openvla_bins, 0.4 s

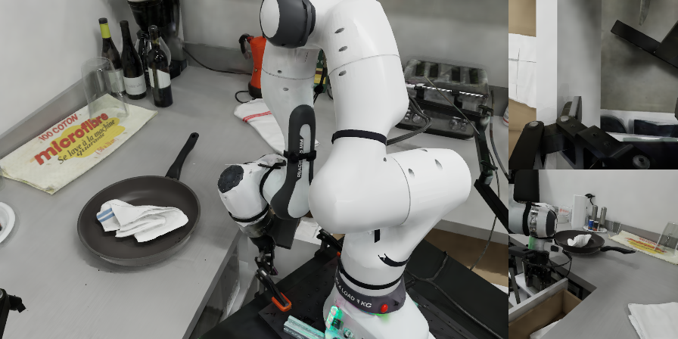R 69 245 1199, 36 66 65, -32 75 -59, 88. Camera 1088, 0 -78 -62

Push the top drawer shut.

142 108 158 137 127 128 254
